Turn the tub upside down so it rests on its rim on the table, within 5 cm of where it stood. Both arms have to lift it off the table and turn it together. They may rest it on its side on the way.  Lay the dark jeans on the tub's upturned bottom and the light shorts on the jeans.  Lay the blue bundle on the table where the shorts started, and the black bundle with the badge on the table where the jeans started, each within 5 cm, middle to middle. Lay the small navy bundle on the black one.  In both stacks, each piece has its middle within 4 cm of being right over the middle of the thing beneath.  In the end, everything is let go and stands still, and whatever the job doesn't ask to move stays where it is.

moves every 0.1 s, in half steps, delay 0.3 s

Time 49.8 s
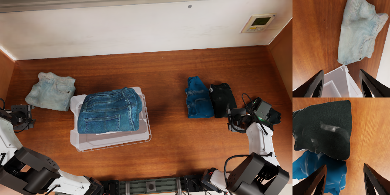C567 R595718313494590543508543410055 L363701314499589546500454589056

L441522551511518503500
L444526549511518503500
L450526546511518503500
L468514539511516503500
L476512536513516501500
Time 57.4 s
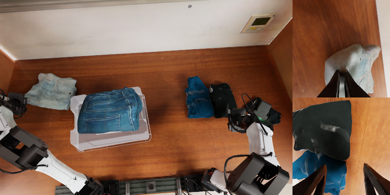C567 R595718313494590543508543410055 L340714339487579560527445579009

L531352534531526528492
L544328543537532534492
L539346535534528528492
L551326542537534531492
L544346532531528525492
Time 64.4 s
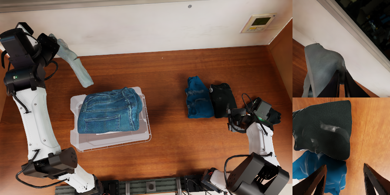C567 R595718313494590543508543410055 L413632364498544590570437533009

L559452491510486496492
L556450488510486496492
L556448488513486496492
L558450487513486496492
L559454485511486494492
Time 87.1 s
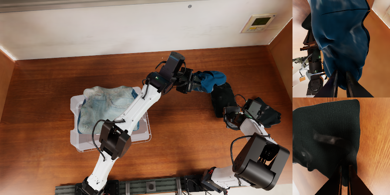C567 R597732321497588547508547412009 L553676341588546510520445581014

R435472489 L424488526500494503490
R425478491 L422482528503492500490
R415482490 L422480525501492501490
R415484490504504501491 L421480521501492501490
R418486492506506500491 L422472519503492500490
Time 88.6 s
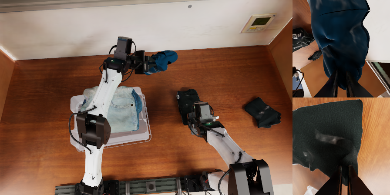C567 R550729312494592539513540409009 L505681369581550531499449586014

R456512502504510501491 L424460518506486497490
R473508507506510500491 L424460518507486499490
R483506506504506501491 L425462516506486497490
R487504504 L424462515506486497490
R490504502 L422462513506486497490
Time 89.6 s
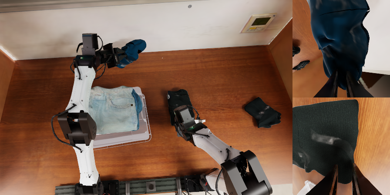C567 R537732311497591541510542410034 L470680381572549549479448583014

R496472496 L422472502506488497490
R498444487 L425476499506488497490
R498414487506500503500 L426478498506490497490
R494416503511500506500 L450482493504494499490
R490414513514502506500 L450484491503494497490
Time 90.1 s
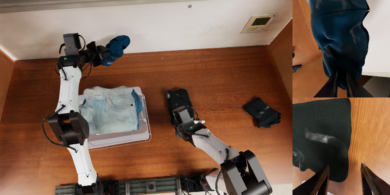C567 R537732308497592539510539408047 L451678384566548558469447579014

R494420503509502503500 L445484491504494499490
R494426506509502503500 L432484489504492499490
R495432517511502503500 L419486488504490499490
R496450516510502501500 L416488488506488500490
R499460513508500500500 L419488488506490500490
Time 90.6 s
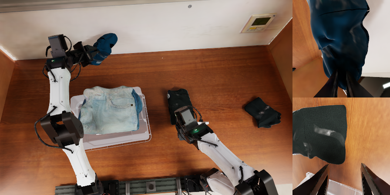C567 R537720304497592538510538408047 L437677385562546564462446575014

R499466513509500503500 L425494485504490499490
R499468513509500503500 L428498485504490499490
R499470513507500501500 L426502487504490499490
R499472513507500501500 L426510484500490497490
R499472513507500501500 L426518484500490497490
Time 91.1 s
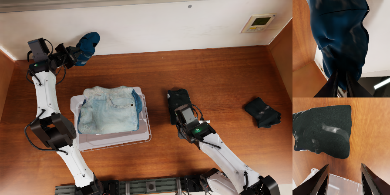C567 R537716305497592539510539409047 L418675384554543572455443569014

R500474511507500501500 L423522487500490497490
R500478508507500501500 L424526489500490497490
R503486506 L424528489500488497490
R503494503 L424520492504488499490
L425514491504488499490
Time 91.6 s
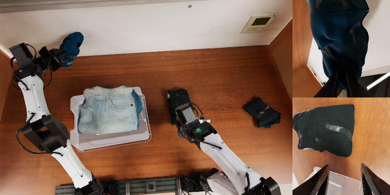C567 R536713306495591542509542410047 L398676381546541579447442561014

L426520489501486496490
L425526491503486494490
L424526492503484494490
L424528489501484493490
L426532487500484492490
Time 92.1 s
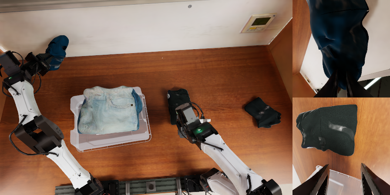C567 R536712306496590542510543410047 L382680380538539584443438554014

L426534487500484492490
L439532482500486492490
L450534476501486493490
L473540468499490493490
L491556455494492489490
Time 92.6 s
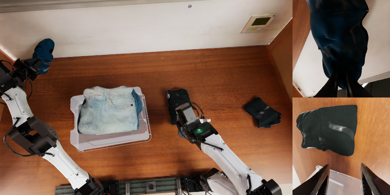C567 R536712306496590542510543410047 L364685378528535590436437544014

L515542445494498494490
L528510437499504501490
L530514429494508506490
L536524426493516510490
L540532427492524517490
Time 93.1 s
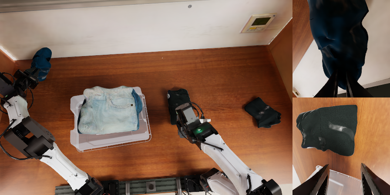C567 R536712306496590542510543410047 L359696372525533591434437541014

L543538427490530521490
L540544430490534527490
L536548432490536533490
L529550439492534540490
L518546447498532548490
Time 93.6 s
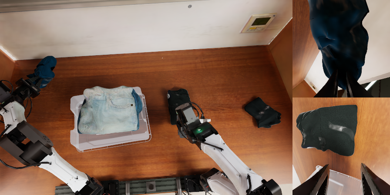C567 R536712306496590542510543410047 L365699360534538586447432551014

L514540457503534557490
L518542459502532558490
L521548459498530559490
L528554452495526557490
L528544454493522555490
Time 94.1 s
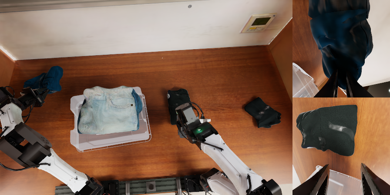C567 R536712306496590542510543410047 L371708349542550575474427563014

L524528462496518552490
L522518469493512544490
L524522473490510535490
L525518477492508528490
L524518479490506524490
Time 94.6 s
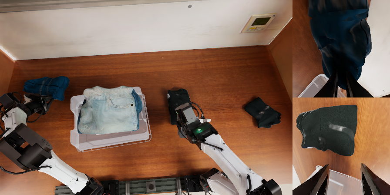C567 R536712306496590542510543410047 L373719342534563570506424565014

L524516479490504521490
L522516477490502518490
L524518476490502516490
L524518476489502514490
L524516479489502511490
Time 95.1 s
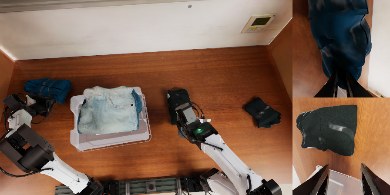C567 R536712306496590542510543410047 L374722340526568569521427565014

L522514480489500509490
L522512480490500504490
L521510481490500502490
L521508481490498502490
L521508481490498502490
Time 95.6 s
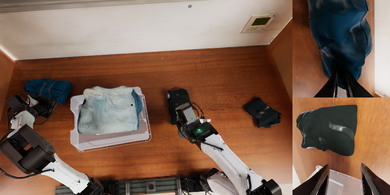C567 R536712306496590542510543410047 L374724339522570568528429564014

L517508486492498500490
L511506491493500499490
L508506494
L507504496
L506504497
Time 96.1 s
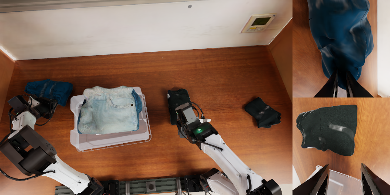C567 R536712306496590542510543410047 L376724338520572566529431566014

L503504497
L503504497
L503504497
L501504499
L501504499
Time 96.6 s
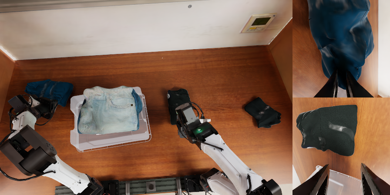C567 R536712306496590542510543410047 L376724337520573566529432567013

L501504499
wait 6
R497494506500500500517 L500502500501500499536
R494486511499500501517 L500500500501500499536
R488466530497498503516 L499498504503500500524
R483456543494496503508 L496492507
R484448554494494503500 L494488503
R488446558493494504500 L493482501
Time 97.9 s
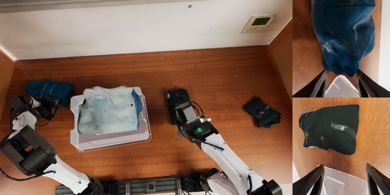C567 R536709308496590542510543410067 L378725336522574564528433568048

R489452554494492506500 L493480499
R498454557493490507500 L490464493
R506456557490488507500 L484446487507500504500
R508468549492488506500 L483440492509500506500
R522476546492486506500 L480416495513504513506
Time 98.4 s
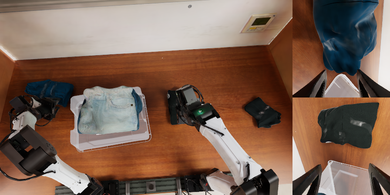C567 R534697318494591540510541409071 L378725335523575563527433569048

R537482542490486504500 L482400496514508514506
R556488540490486504500 L490390510519516518505
R563496533493484504500 L495382528523520522500
R567506521493482504500 L512388545523526525500
R571512513493480504500 L527396555523532525500
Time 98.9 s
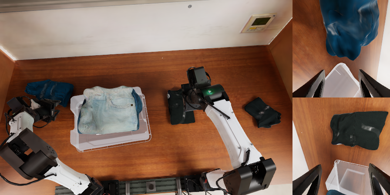C567 R540689329491593535512536408071 L381720330527577558526436573053

R571518508494480506500 L544402563521536527500
R572520504494482506500 L549406562521536527500
R571524496494482506500 L549408559521534527500
R571524494497482506500 L547410555521532527500
R572526489497482506500 L549412553521532527500
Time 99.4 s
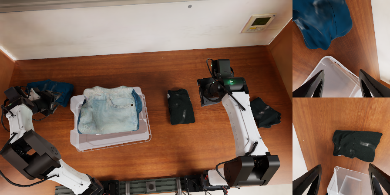C567 R557688332489594532516533407071 L388708336531576557541436564054

R571530482497482506500 L549414550520532528500
R569538478496482507500 L551420550520532528500
R568542474496484507500 L553426549520532528500
R566548470494484509500 L556436549519532527500
R563552467494484509500 L557444548517532525500
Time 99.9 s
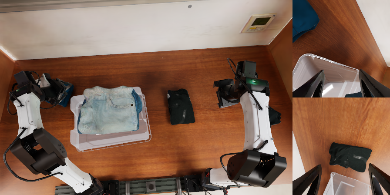C567 R577689330487594532521534408071 L404697346537577553561437549054

R563552464494484509500 L558454546517532525500
R562550463494484509500 L560466547516530524500
R563550464494484509500 L561478546513530524500
R562550465497484509500 L563482545513530524500
R565546471499484507500 L563484545513530524500
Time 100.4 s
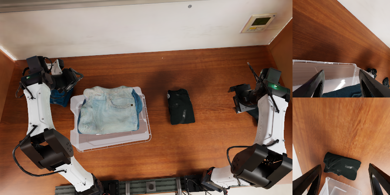C567 R593693326486594532524534409071 L418688352539577550575442531054

R565540474501486507500 L564484543513528524500
R568538480501486507500 L565488542513528524500
R572530484504486504500 L567490540514528525500
R575528487506486503500 L568494539516528524500
R575530487506488503500 L568496536516526524500
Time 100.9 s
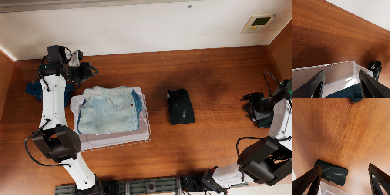C567 R610701318483594528527532409071 L437685358540580544586451511054

R573532485506488503500 L568500533514526522500
R572534484506488503500 L570500532514526522500
R571536482507488504500 L570502529513526524500
R573536482507490504500 L572502526514526525500
R571538480509490503500 L572504523516524524500
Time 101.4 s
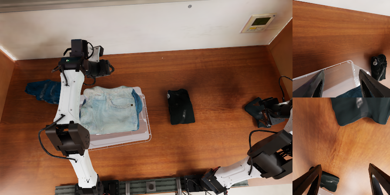C567 R627706314484594529531532411071 L454686362539583540592461492054

R569540475510490501500 L572504520516524524500
R565540474510490501500 L569506518516524524500
R562540474510490501500 L569506518516524524500
R552536478510490501500 L571508511516526524500
R542534480509490503500 L571508508516526524500
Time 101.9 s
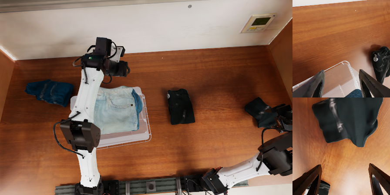C567 R641711309484594530534534412071 L470689362535586537593472476054

R531528486509492503500 L569508504516526524500
R524524490507494504500 L569508501516526524500
R516522496506496506500 L568510496514526522500
R510520498506498506500 L569510495514526522500
R503518500506498506500 L568512491516526524500
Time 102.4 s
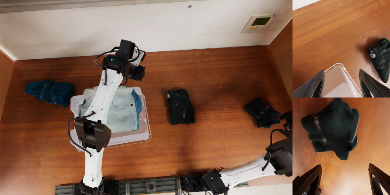C567 R653716303486594532538535414071 L489692359531589534589486456054

R501516501506498506500 L569512489516526524500
R499516501504500507500 L566512484516528524500
R499516501504500507500 L565516482516528524500
R500516503504500507500 L562518480514528525500
R500516503504500507500 L561522478514528525500
